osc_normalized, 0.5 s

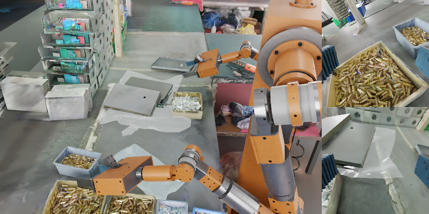R 407 -384 136, 91 5 -41, 13 -98 17, 88. L 464 394 144, 93 1 -36, -11 -94 -32, 88. Camera 75 867 760, 30 -78 -55, -94 -35 0

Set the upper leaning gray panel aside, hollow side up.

[0.550, 0.300, -0.016, 0.691, 0.306, 0.017, -1.00, 0.002, -0.006, -0.012, 0.000, 0.000, 0.000, -1.00]
